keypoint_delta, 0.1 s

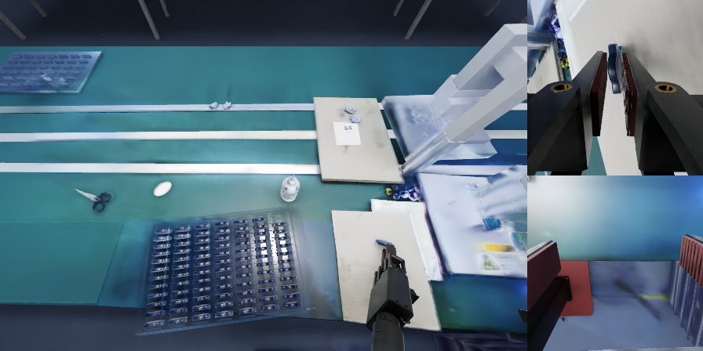R 598 526 -71, -1 100 1, 100 1 0, 86. L 340 588 65, 51 60 62, -23 79 -57, 11. Camera 641, -1 89 46, 100 1 0

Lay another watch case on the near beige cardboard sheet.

R499499502 L470479496496514489501497505
